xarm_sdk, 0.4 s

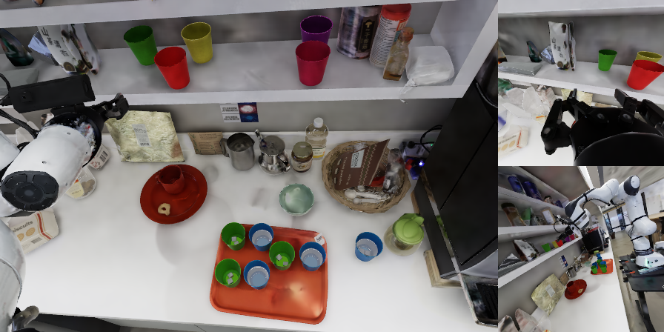R 650 228 554, 91 19 -36, 20 -98 0, 88. Camera 138 -199 1029, 56 12 -82, 7 -99 -11
arm.set_servo_cartesian([649.7, 228.5, 553.7, -179.9, -69.0, 11.4])
arm.set_gripper_position(847)

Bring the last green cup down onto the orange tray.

arm.set_servo_cartesian([705.9, 220.1, 547.2, -180.7, -71.8, 9.3])
arm.set_gripper_position(850)
